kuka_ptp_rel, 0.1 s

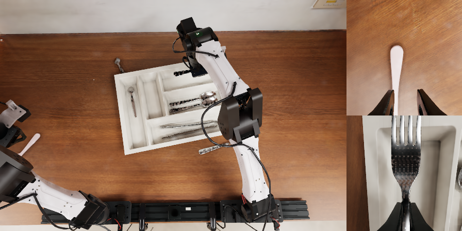R joints 21 142 135 -72 15 99, 507 -100 103, 25 -17 -95, -95 -21 -22, 8. L joints 52 113 89 -65 8 82, 249 531 102, 11 -9 -99, -50 -86 2, 24. Camera 23 4 882, 35 0 -94, -1 -100 0

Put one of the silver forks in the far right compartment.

R: PTP_REL {A1 0.49, A2 0.49, A3 0.71, A4 -0.27, A5 0.24, A6 0.61}
R: GRIP(0.0)
L: PTP_REL {A1 0.66, A2 0.93, A3 1.14, A4 -0.85, A5 0.06, A6 1.25}
L: GRIP(23.6)
